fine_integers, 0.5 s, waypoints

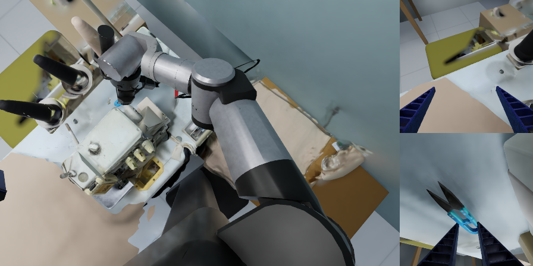R 477 -73 28, 8 35 -93, -91 41 7, 33. L 437 331 230, 78 -19 -60, -26 -97 -3, 103. Camera 169 -201 727, 2 -4 -100, -60 -80 2
47749,-7266,2825,-15400,24074,3722,3268,43707,33064,23022,27053,-3773,13643,10340

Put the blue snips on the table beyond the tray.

46545,-13960,7298,-11592,26071,6979,0,43707,33065,23022,27053,-3773,13643,10340
